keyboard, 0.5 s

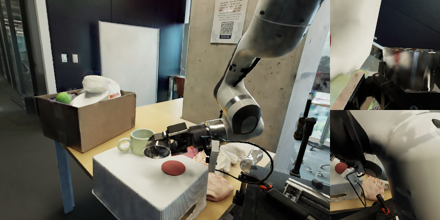R -10 293 540, -97 22 -11, -14 -86 -48, 70. Camera 557, 2 30 95, 100 -5 0

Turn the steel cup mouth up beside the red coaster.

> w1 k54 e12 l6 x39
